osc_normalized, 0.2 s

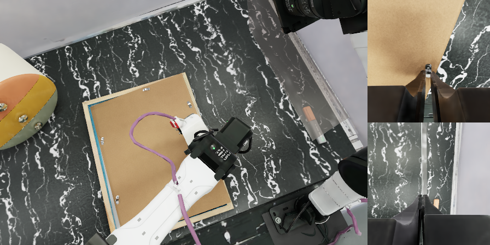R 394 -303 342, 63 -21 -75, 2 -96 28, 1. L 201 -101 60, 24 -6 -97, 23 -97 11, 7. Camera 142 2 757, 27 -10 -96, -35 -94 0

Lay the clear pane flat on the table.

[0.064, 0.012, -0.043, -0.091, 0.003, 0.001, 1.00, 0.007, -0.028, -0.027, -0.006, -0.002, -0.023, 1.00]
